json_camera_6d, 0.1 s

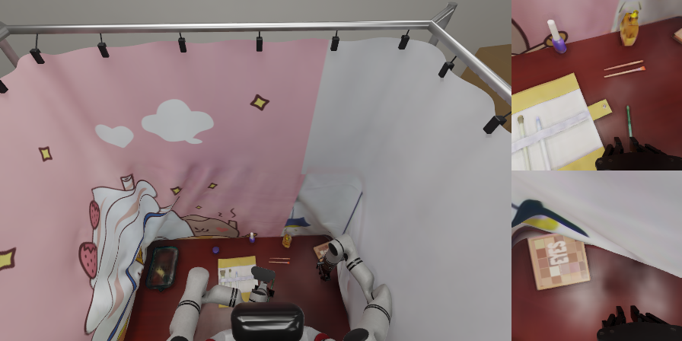R 310 489 1215, 0 64 77, 20 75 -63, 15. L 43 541 1184, 12 29 95, 96 22 -18, 17. Camera 1316, 0 -64 -77
{"right": {"position": [0.310, 0.489, 1.215], "rotation": [0.979, -0.156, 0.132, 0.204, 0.753, -0.626], "gripper": 0.015}, "left": {"position": [0.043, 0.541, 1.184], "rotation": [0.262, -0.931, 0.254, 0.958, 0.220, -0.184], "gripper": 0.017}}

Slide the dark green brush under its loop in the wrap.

{"right": {"position": [0.310, 0.489, 1.215], "rotation": [0.979, -0.157, 0.130, 0.204, 0.753, -0.626], "gripper": 0.015}, "left": {"position": [0.067, 0.546, 1.187], "rotation": [0.280, -0.934, 0.224, 0.951, 0.237, -0.200], "gripper": 0.018}}
